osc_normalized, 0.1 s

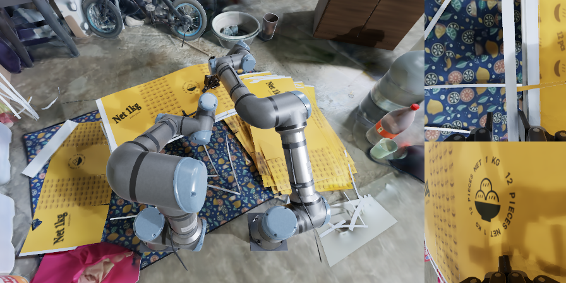R 726 45 273, -38 66 -64, 32 -56 -77, 1. L 485 55 251, 24 11 -96, 88 40 27, 30. Camera -151 12 1208, 50 -1 -86, -1 -100 0

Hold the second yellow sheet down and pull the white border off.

[0.000, 0.006, 0.013, 0.006, -0.002, -0.002, 0.97, -0.012, -0.006, 0.002, -0.035, 0.067, -0.001, 0.35]
